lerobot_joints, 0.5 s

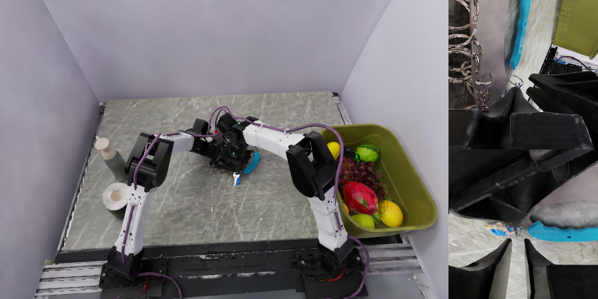R joints 36 124 97 -53 -4 -16, 338 -53 46, 10 15 -98, 80 -60 -2, 16. L joints -24 140 94 -20 63 -27, 357 -30 30, -21 -89 -41, -8 -40 91, 2. Camera -141 19 881, 57 -2 -82, -6 -100 -2
{"right_j1.pos": 36.2, "right_j2.pos": 124.1, "right_j3.pos": 96.8, "right_j4.pos": -52.7, "right_j5.pos": -4.2, "right_j6.pos": -15.5, "right_grip.pos": 19, "left_j1.pos": -24.2, "left_j2.pos": 140.5, "left_j3.pos": 94.3, "left_j4.pos": -20.3, "left_j5.pos": 63.2, "left_j6.pos": -27.1, "left_grip.pos": 2}

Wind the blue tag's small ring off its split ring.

{"right_j1.pos": 36.1, "right_j2.pos": 124.3, "right_j3.pos": 96.9, "right_j4.pos": -52.6, "right_j5.pos": -3.9, "right_j6.pos": -15.7, "right_grip.pos": 20, "left_j1.pos": -24.4, "left_j2.pos": 140.6, "left_j3.pos": 94.1, "left_j4.pos": -20.7, "left_j5.pos": 62.9, "left_j6.pos": -26.9, "left_grip.pos": 0}
